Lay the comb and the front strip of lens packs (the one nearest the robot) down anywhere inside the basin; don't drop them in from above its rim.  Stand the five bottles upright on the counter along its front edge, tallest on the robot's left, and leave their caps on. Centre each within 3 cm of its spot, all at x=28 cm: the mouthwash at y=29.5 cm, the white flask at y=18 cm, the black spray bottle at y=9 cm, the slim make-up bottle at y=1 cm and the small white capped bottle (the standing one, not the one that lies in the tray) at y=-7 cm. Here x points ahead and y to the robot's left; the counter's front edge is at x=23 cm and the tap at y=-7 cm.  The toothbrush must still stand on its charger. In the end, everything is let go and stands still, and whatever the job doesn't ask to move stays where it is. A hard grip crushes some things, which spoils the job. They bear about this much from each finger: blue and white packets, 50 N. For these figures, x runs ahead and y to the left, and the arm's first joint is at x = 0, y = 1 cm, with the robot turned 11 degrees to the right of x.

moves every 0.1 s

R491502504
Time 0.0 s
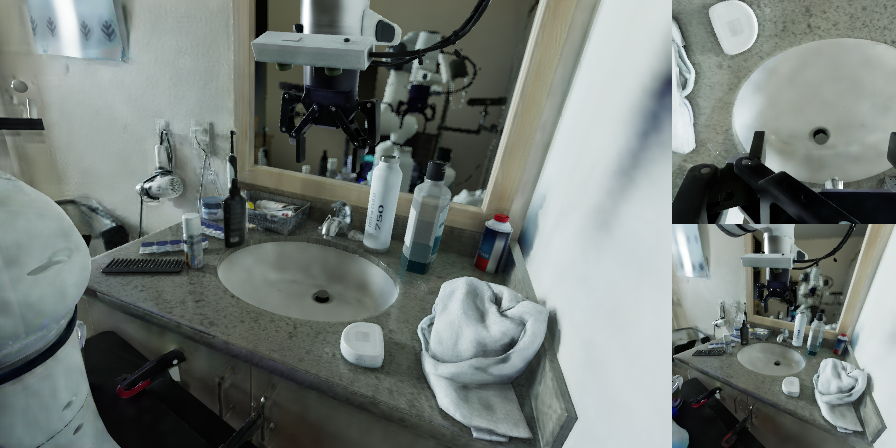C521 R499529377503599510406500533087e420453277

R483504508
R467510516500503500500
R454515523501507500500
R449518526501517501500
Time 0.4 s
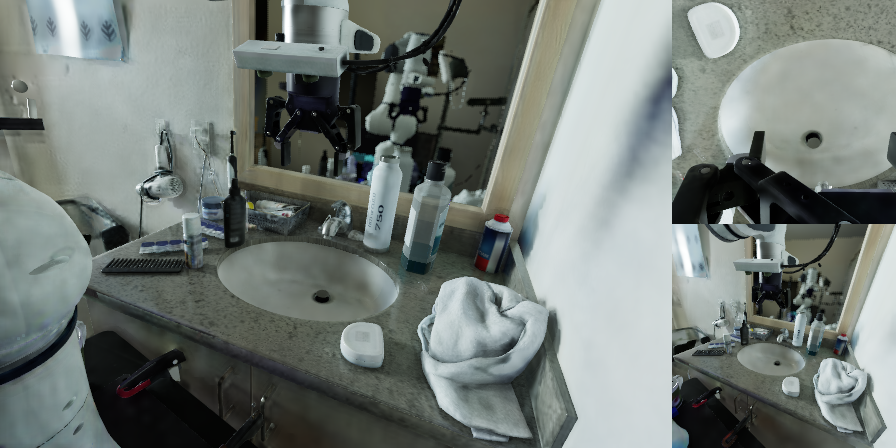C521 R490532381503600508407500537087e419453278

R449519524501526501500
R453518521501533501500
R457517519501537501500
R460516518501539502493
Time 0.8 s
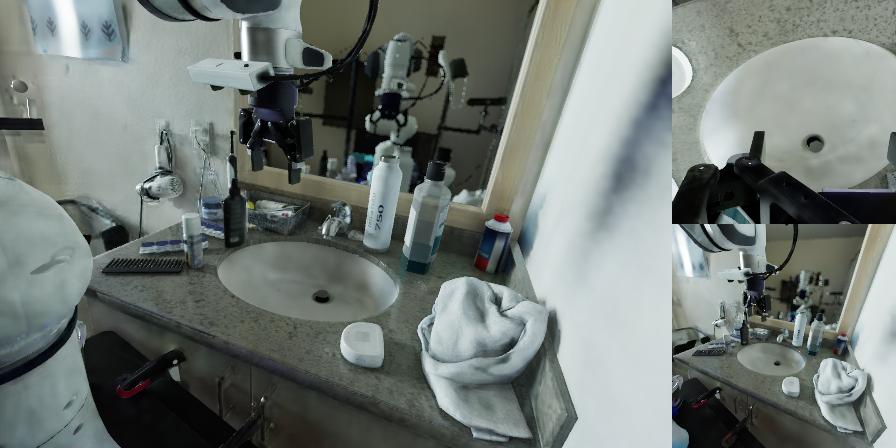C521 R475538388504600506423499564087e416453279

R463516517501540502493
R464516517500540502490
R465517518500541502500
R465518519499541502492
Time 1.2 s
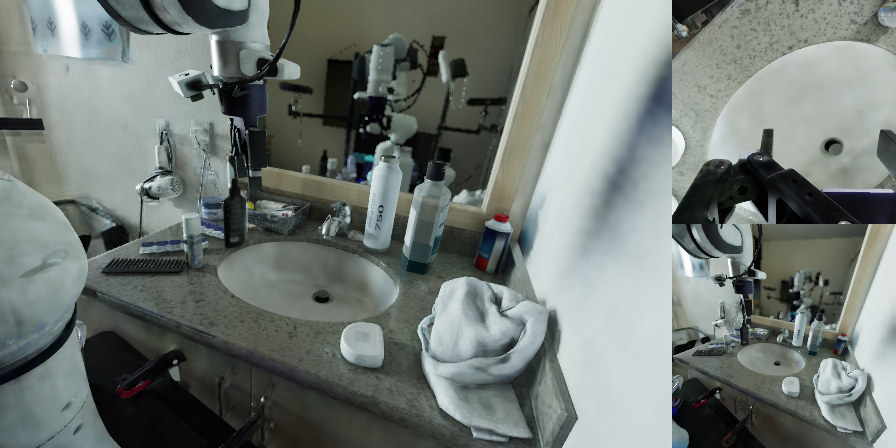C521 R463543392504600504455498589076e412453282

R465519520499541502500
R465519521499540503492
R465519522499540503500
R463519523499540503493
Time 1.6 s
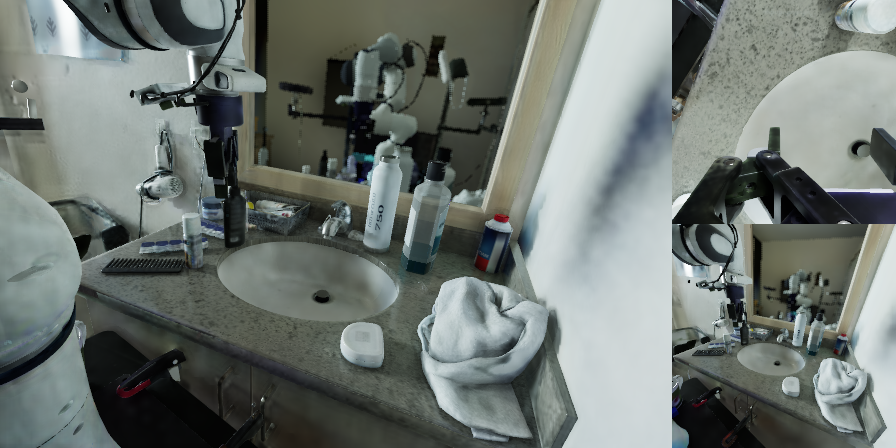C521 R451549397503600501494499600067e410453286

R462519524499540503500
R459519527500534503500
R456519529500528503500
R459517528500518502500
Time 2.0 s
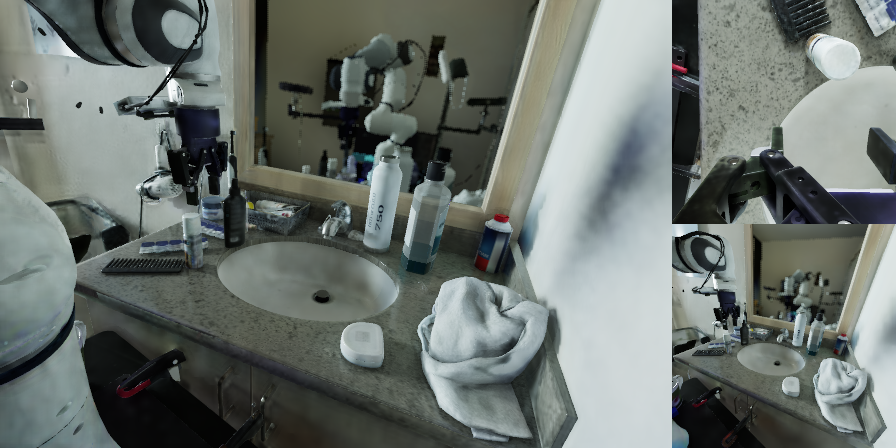C521 R438555402502600500526499597064e409452291

R463515525500511502500
R472511521500506502500
R479509518500504503500
R487505514500502503500
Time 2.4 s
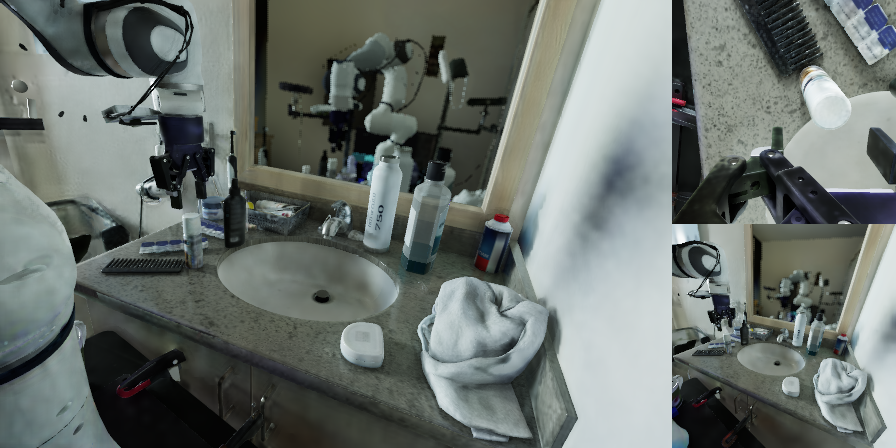C521 R430559406502600500531500595064e410451295

R492502511500502503500
R495500509
R496499508
R496498507
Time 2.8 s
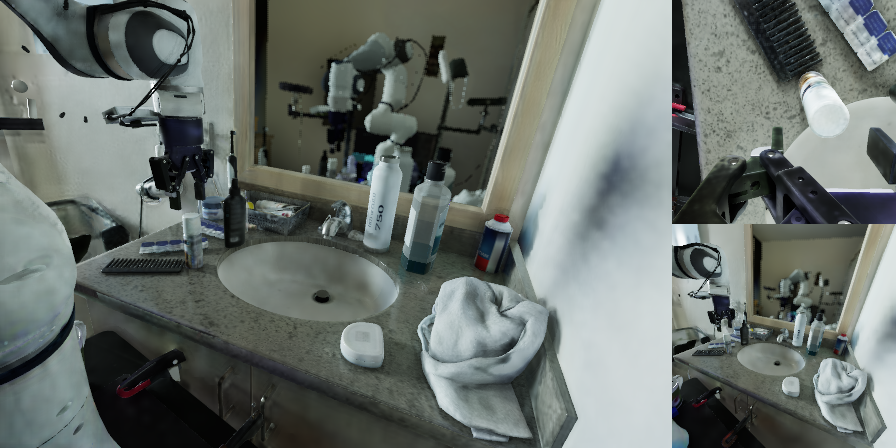C521 R430560407501600499532500595064e411450296

R497498507
R497499506
R498500504
R499500502
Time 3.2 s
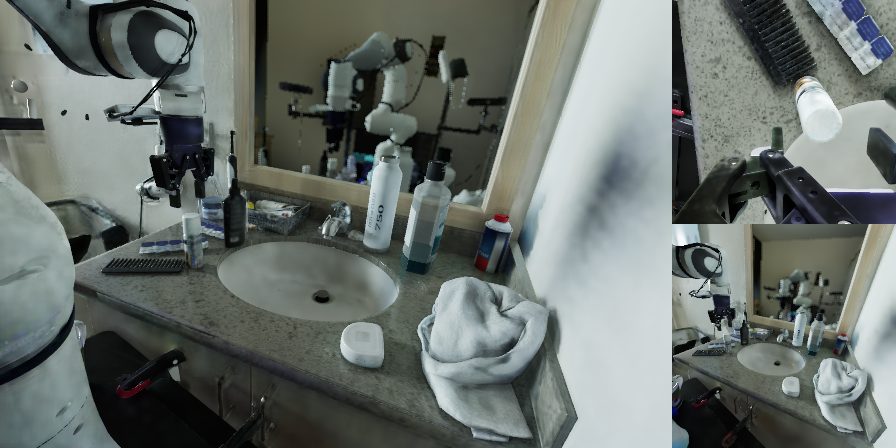C521 R429559408500600500533500594064e411450298

hold
hold
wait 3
R501509500
R501518501
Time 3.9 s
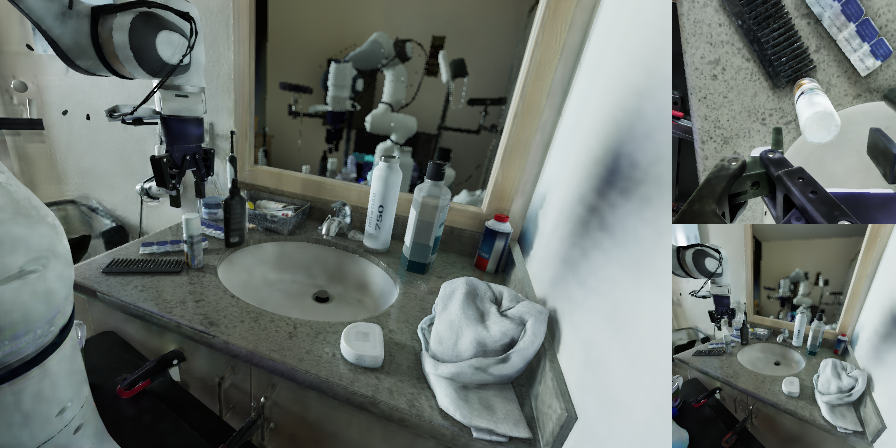C521 R429560409500600500533500594064e412450299

R502531501
R502541499
R503543497
R503540496
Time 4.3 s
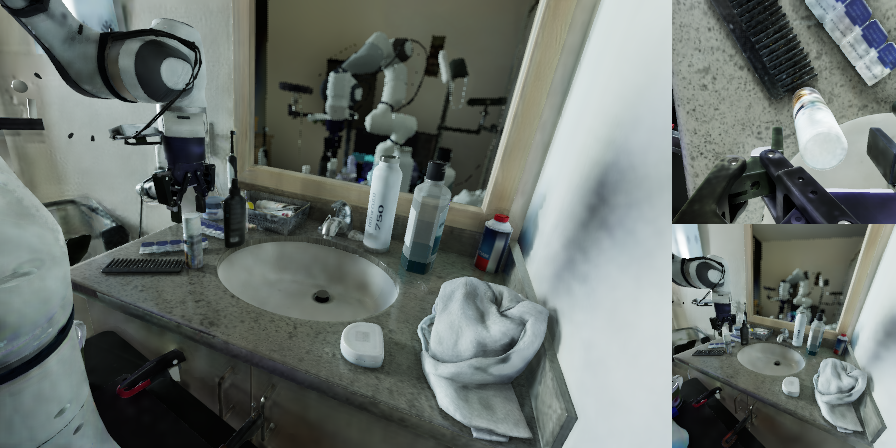C521 R428569410498600500533500594064e414449304

R504532497
R505526497
R505519497
R505515496
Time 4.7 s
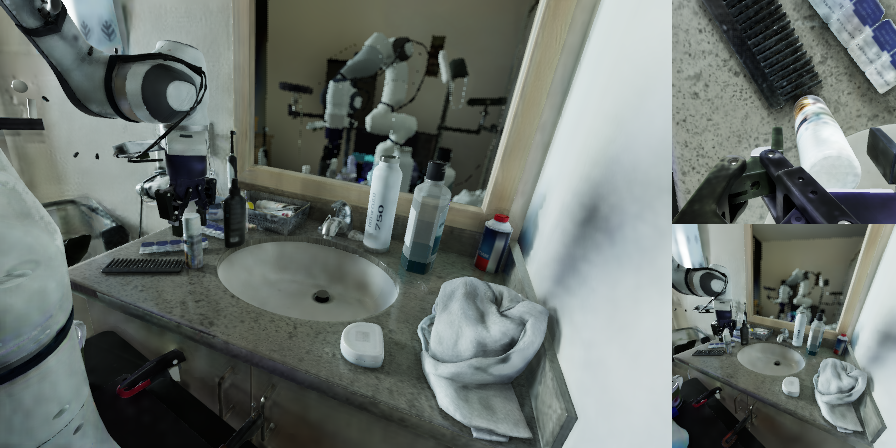C521 R428576410497600500534501594064e418449309

R505512496500499497500
R505511496500499497500
R505508496500499497460
R505505495500499497460
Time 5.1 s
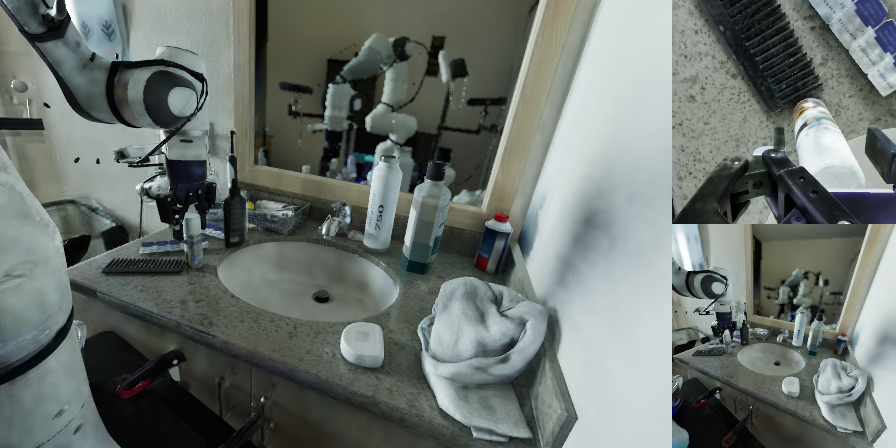C521 R428578410497600500534501594057e419449310

R505504495500499497460
R506503495500499497460
R506503495500499497460
R506503495500499497464
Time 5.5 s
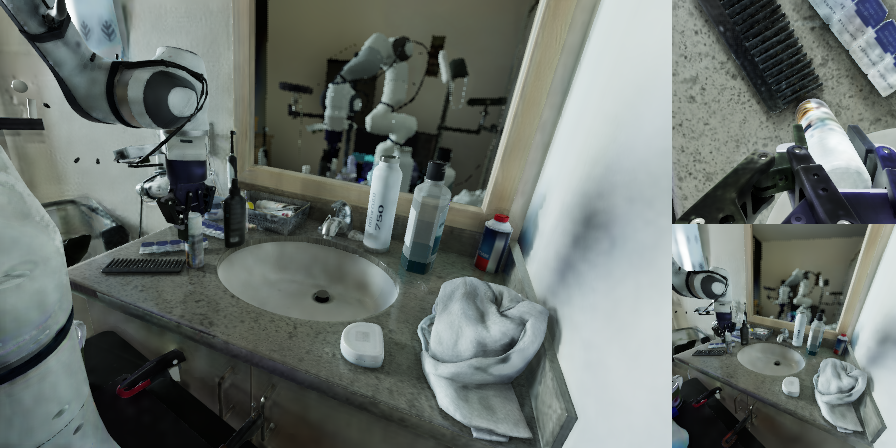C521 R428578410498600500534501594036e419449310

R506503495500499497464
R505503495500499497464
R504503495
R503503495
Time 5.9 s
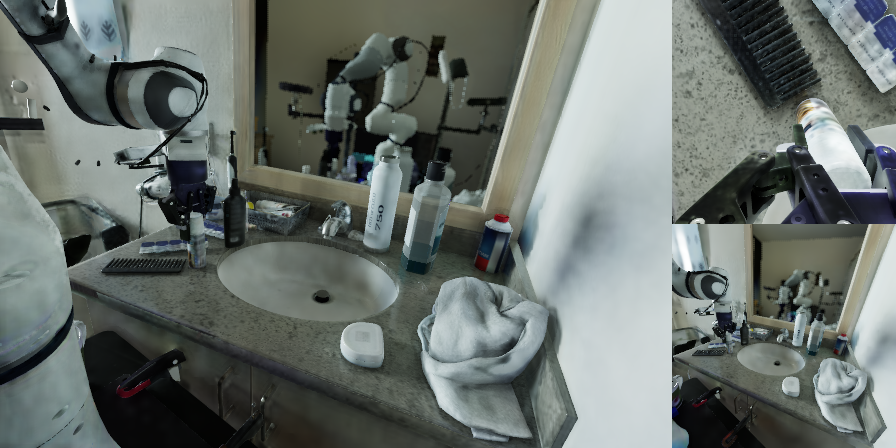C521 R429578410500600500533500594036e419449310

R502503495
R501503495
R501493495
R501482495
R506473489
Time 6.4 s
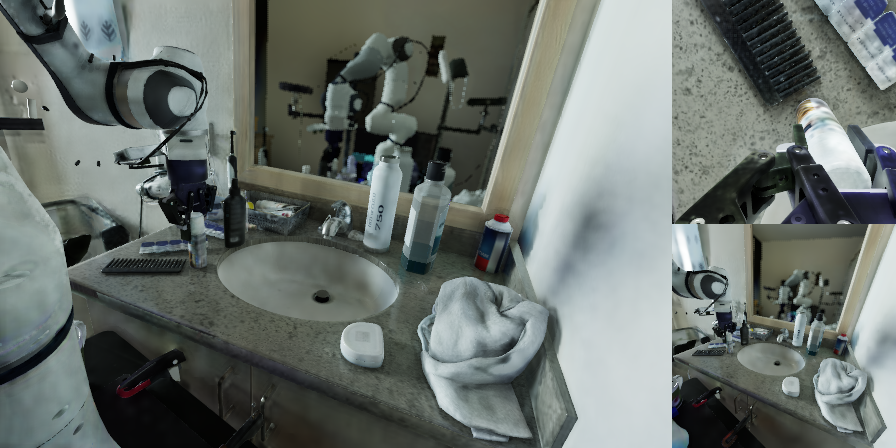C521 R430577410501600500533500594036e418449309

R511465484
R524466471
R534471459
R545480444
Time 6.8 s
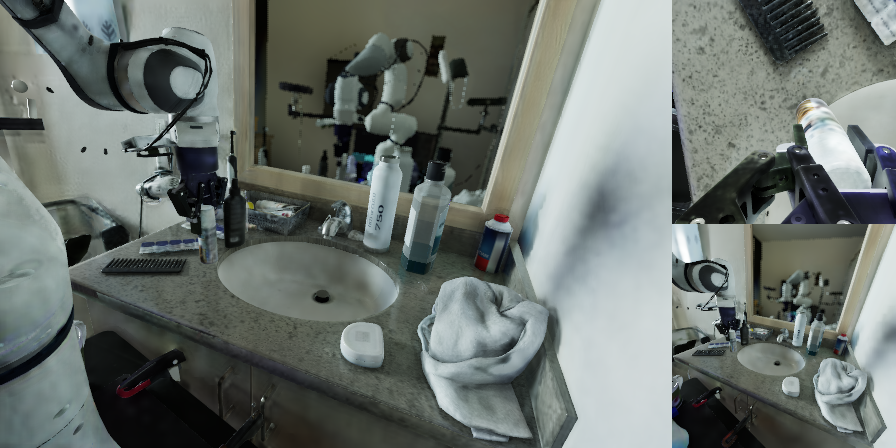C521 R439571403502600499534500594036e413450300

R550487436
R551491433501498502490
R550492434501498503490
R545492440501498502490
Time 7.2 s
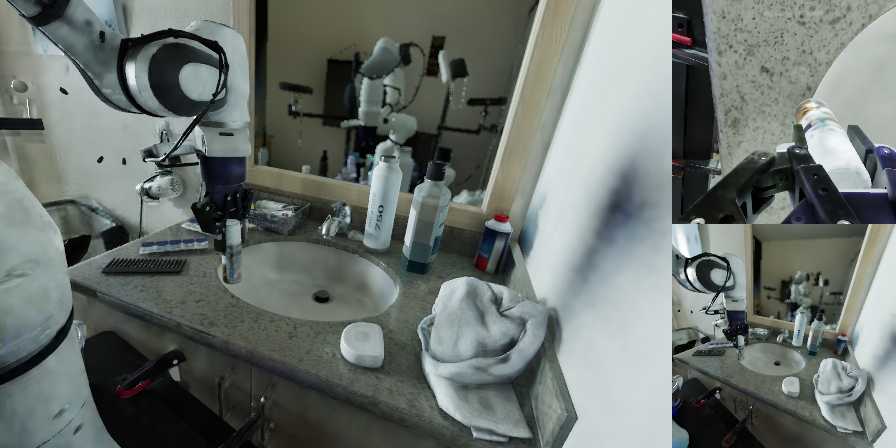C521 R458570385501600499535501594036e408452290

R542492446501497501490
R535494455501497501490
R529497461501497501490
R522501469501497502490
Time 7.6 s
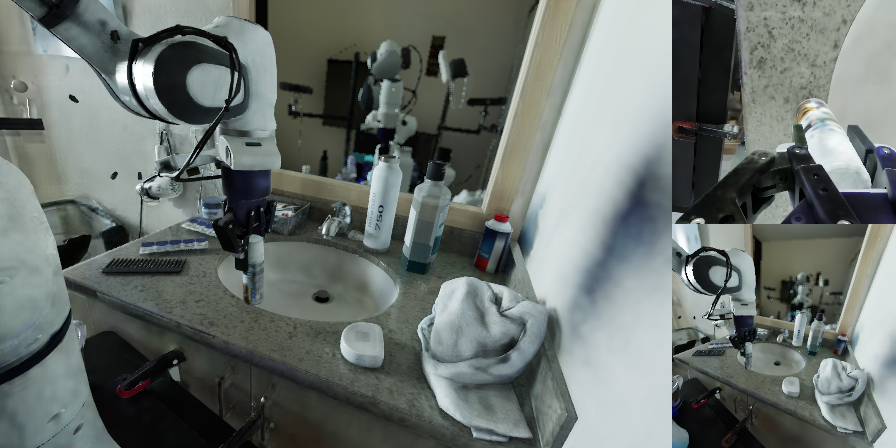C521 R470571372501600499535500594036e404455285

R518504475500497502490
R512507483501497501490
R509510490
R505511496
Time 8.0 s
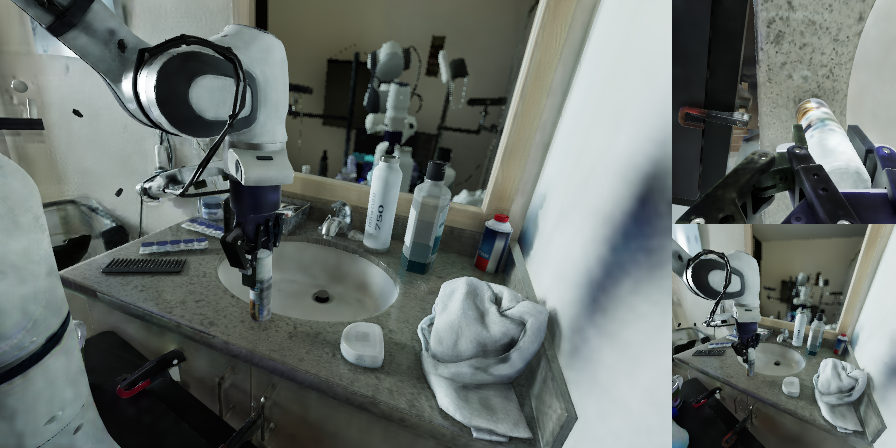C521 R474574366501600499535501594036e403455285

R503511499
R502510501
R501509503
R501507504
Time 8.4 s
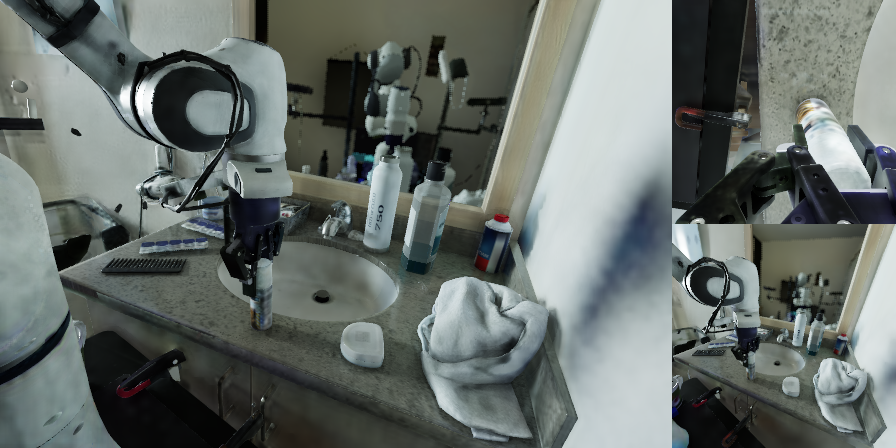C521 R475577365502600499535500594036e404454286

R501506504
R501504504
R501502504
R500501504
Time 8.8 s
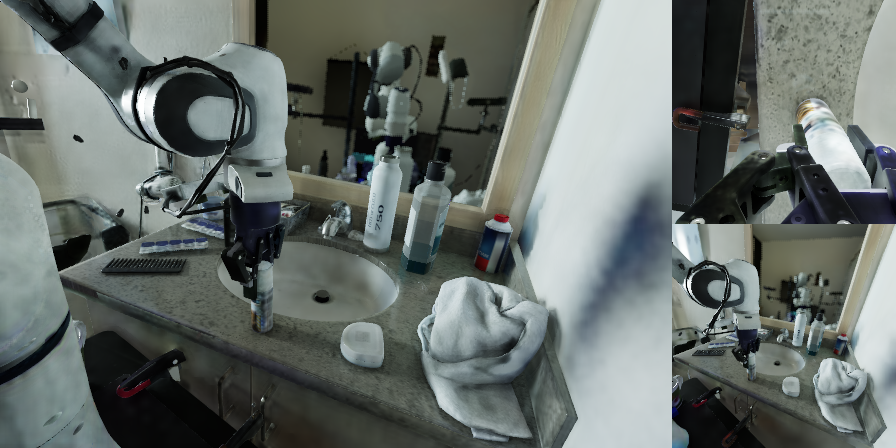C521 R475578365502600500535500594036e405454287

R500501503
R500501503
R500501503
R500501503
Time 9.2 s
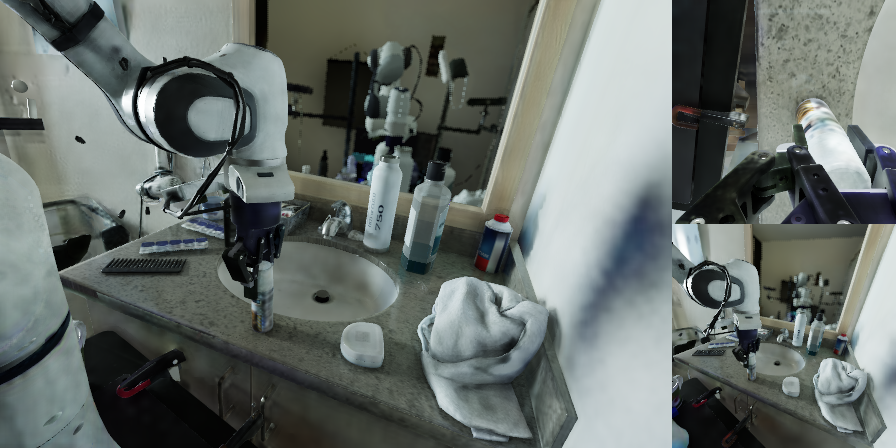C521 R475578365502600500533500594036e405454287

R499501503
R499501503
R499501503
R499500503500500502528
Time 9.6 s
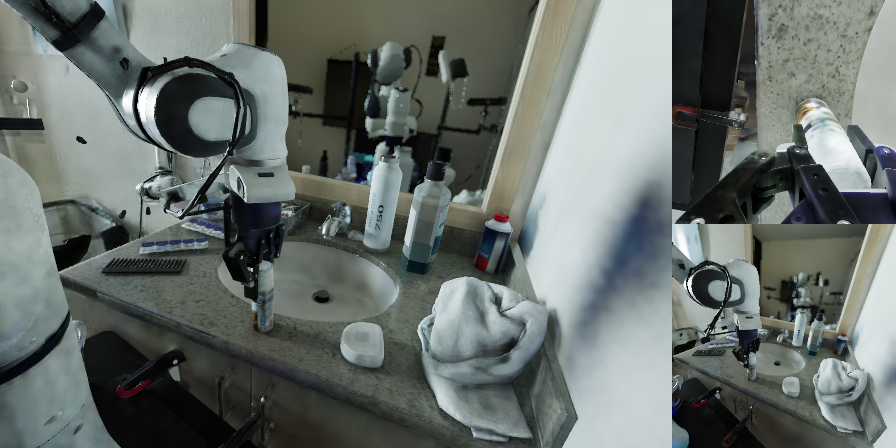C521 R475578365502600500532500595036e406454287

R499500503500500502528
R499490503500500502528
R499479503500500501522
R498463504500500501512
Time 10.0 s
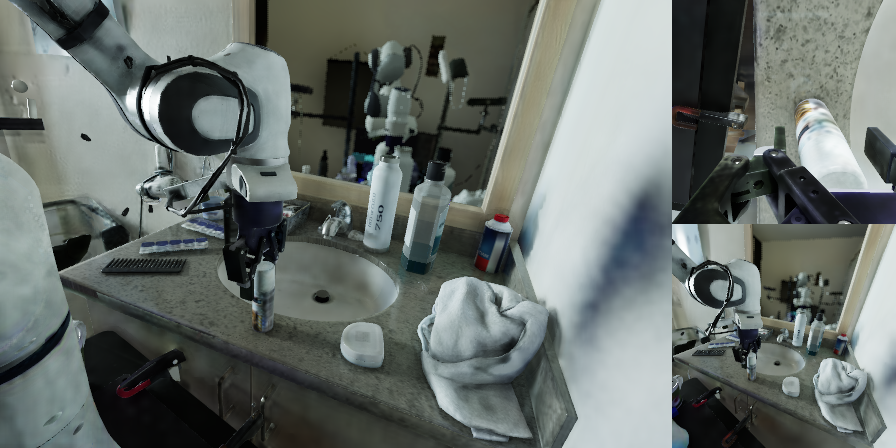C521 R475577366500600500532500595063e406453287

R495451502
R482452506
R469458509
R448474518
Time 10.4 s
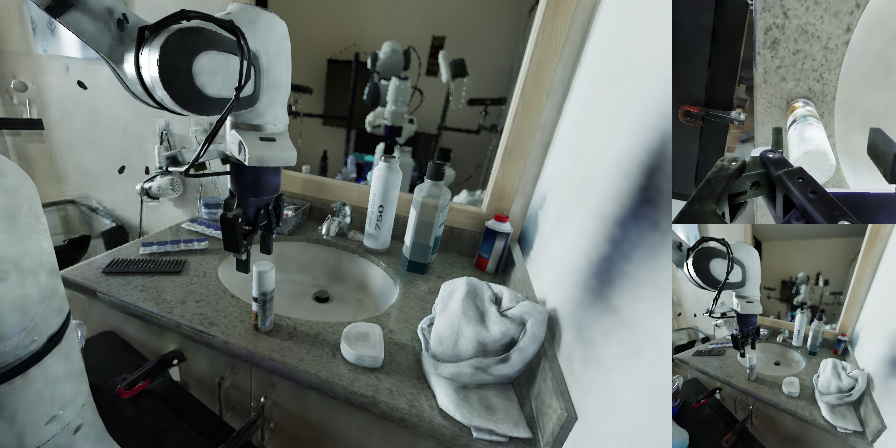C521 R471567369499600500531501595064e402456283

R432487526
R424501535500494499509
R423510540499486499509
R426518546499478499514
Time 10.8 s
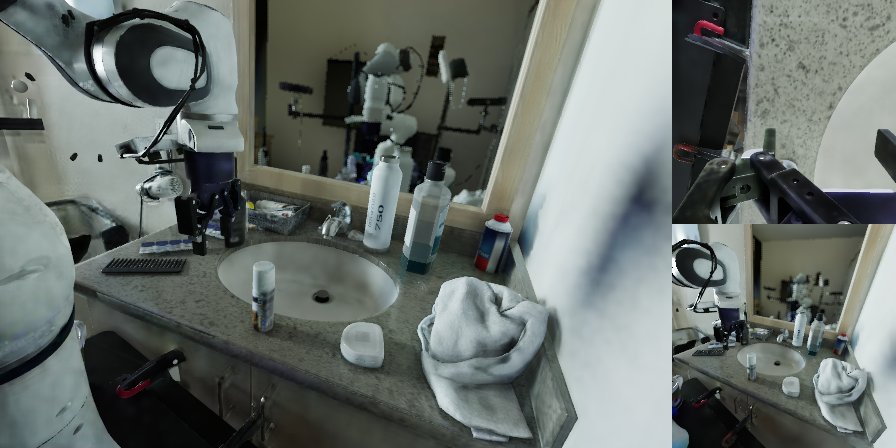C521 R450567379501600500521500598074e403457279

R430523552499472500506
R432526554498471501510
R434528555497470503500
R441529550497478503500
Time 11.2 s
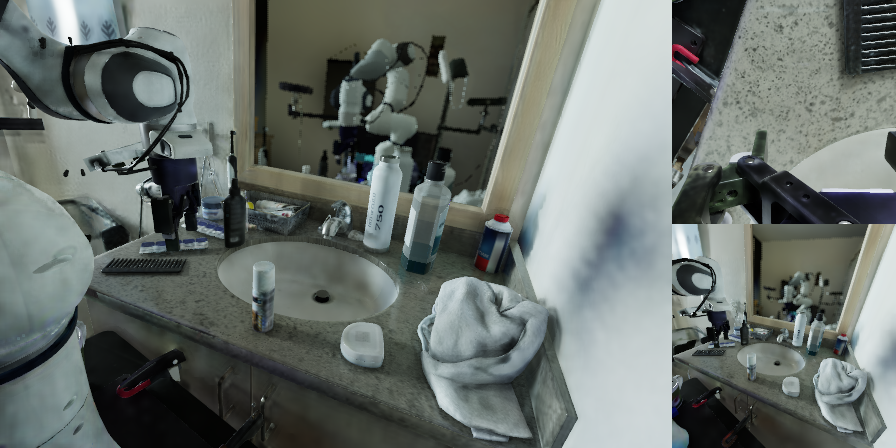C521 R431575393503600500491500600085e411452290

R448530545498486503500
R461530535498493502500
R471529527498498501500
R482524518
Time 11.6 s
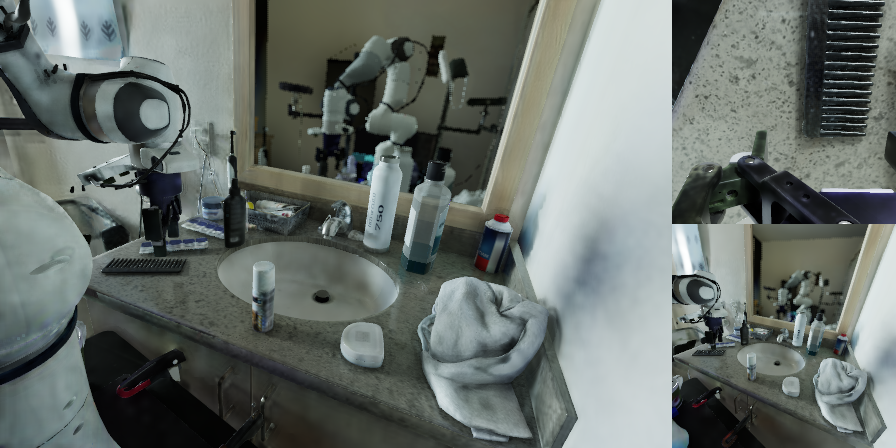C521 R419585402501600498481502598085e418448307

R490519513
R495510508
R498503506
R499497504
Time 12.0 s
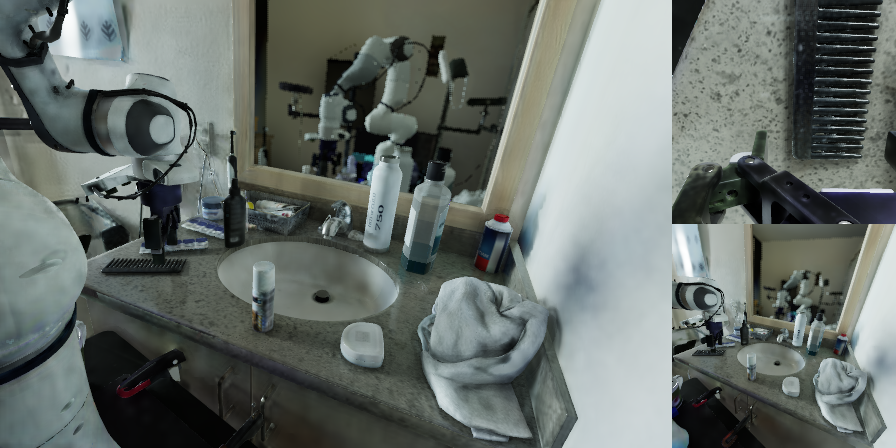C521 R417590404499600497481503598085e423448315

R500495503
R500494503
R501494502
R501494501
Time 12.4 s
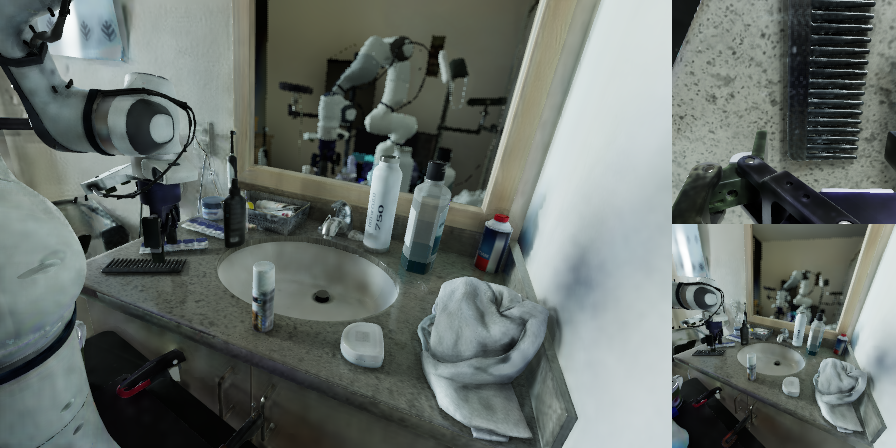C521 R416589405499600498482502598085e423449315

R502495500
R503496498
R503497498
R502498497
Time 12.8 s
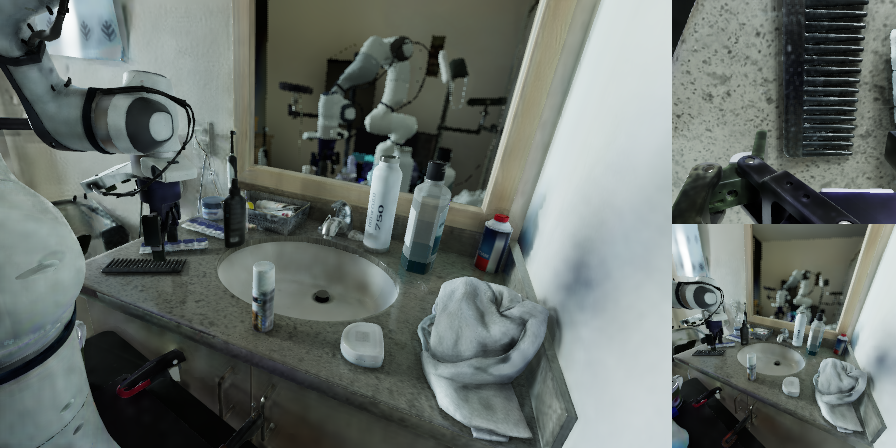C521 R416588405500600498483502598085e422449315

R502499496
R501499496
R501500497
R500501498
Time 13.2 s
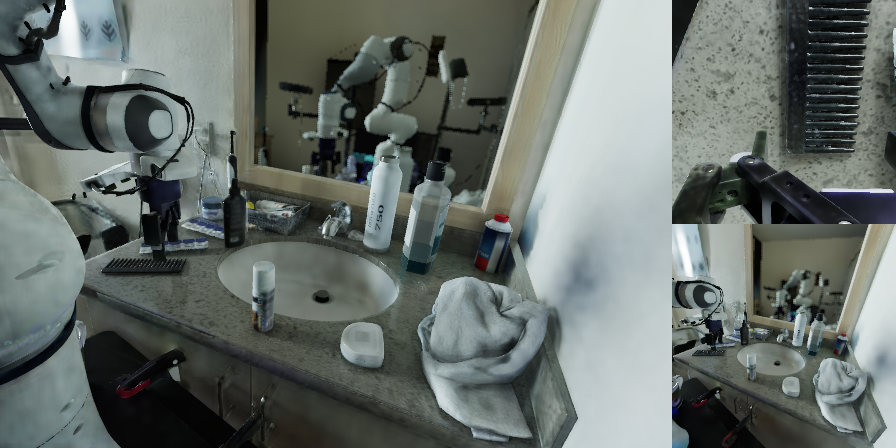C521 R417588405501600498483502598085e422448314

hold
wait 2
R499504498
R498506497
R497507497501499501500
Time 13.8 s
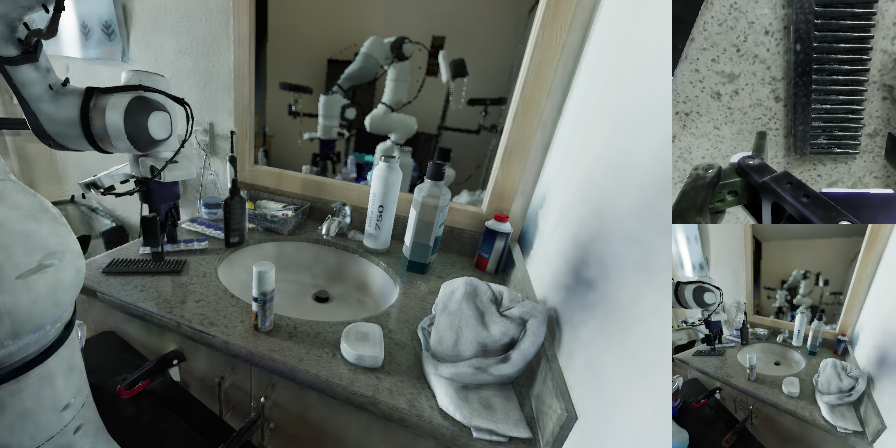C521 R417589403501600497482503598085e422448314

R496509498
R496510500
R495510501502498501500
R495512503
